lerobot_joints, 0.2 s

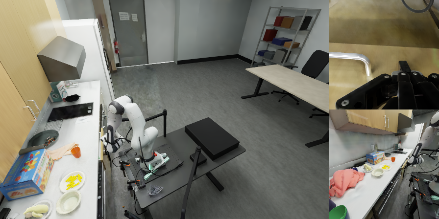R joints -70 27 18 -157 -2 203 -42, 309 -329 86, 32 -19 -93, 21 97 -12, 0. Camera 318 881 1377, -40 -71 -58, -87 49 0
{"j1.pos": -70.3, "j2.pos": 26.8, "j3.pos": 17.9, "j4.pos": -157.1, "j5.pos": -2.4, "j6.pos": 202.6, "j7.pos": -42.1, "grip.pos": 0}

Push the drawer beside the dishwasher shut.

{"j1.pos": -74.6, "j2.pos": 35.9, "j3.pos": 20.8, "j4.pos": -150.9, "j5.pos": -6.5, "j6.pos": 207.3, "j7.pos": -41.1, "grip.pos": 0}
